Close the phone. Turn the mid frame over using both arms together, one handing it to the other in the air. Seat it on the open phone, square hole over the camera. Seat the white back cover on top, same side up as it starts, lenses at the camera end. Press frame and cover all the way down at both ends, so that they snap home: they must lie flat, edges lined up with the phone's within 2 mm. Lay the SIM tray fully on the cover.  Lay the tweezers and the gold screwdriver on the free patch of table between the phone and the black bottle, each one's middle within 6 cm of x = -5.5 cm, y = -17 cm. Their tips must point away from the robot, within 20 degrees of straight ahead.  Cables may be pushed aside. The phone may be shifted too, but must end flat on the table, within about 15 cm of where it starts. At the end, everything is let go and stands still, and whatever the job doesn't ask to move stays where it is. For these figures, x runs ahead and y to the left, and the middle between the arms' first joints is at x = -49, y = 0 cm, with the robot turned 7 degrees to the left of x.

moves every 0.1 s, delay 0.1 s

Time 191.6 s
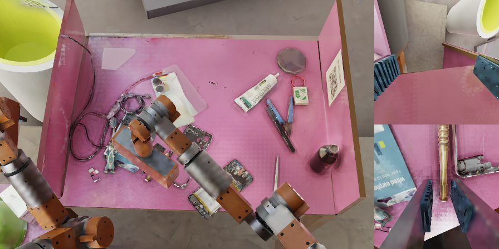C568 R480787334500600500580500440020e543736293 L403765348500596528500472596088e444748289

R501503500
R501504500
R500504500
R500503500
R500503500
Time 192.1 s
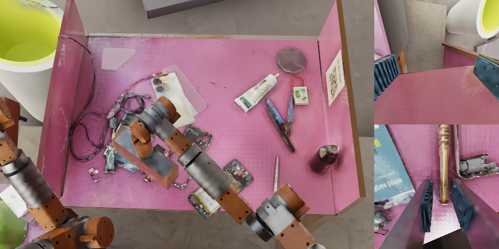C568 R480789334499600500580501440020e544736293 L403765348500596528500472596088e444748289

R500504499
R501504499
R501504500
R500504500e496501496
R500503500e496501496
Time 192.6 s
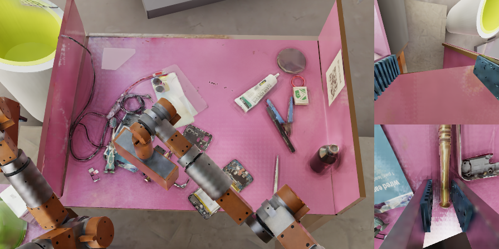C568 R480791334500600500579501439020e544737293 L403765348500596528500472596088e444748289

R500500500
R500500500
hold
R500499500
R501499500
hold
R500499500500500500480
R500499500500500500480
